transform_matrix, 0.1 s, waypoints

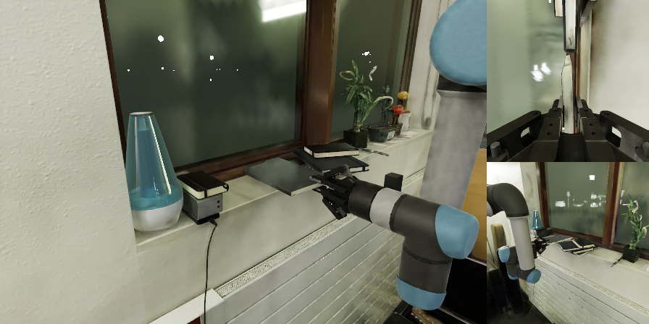R 615 208 34, 100 -7 0, 0 -1 -100, 11. Camera 239 743 288, 74 -60 -30, -64 -77 -2
matrix: -0.066 -0.004 0.998 0.615 -0.998 -0.006 -0.066 0.208 0.006 -1.000 -0.003 0.034; gripper: 0.011

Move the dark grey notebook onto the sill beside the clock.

matrix: -0.067 0.000 0.998 0.621 -0.998 -0.004 -0.067 0.203 0.004 -1.000 0.000 0.020; gripper: 0.000
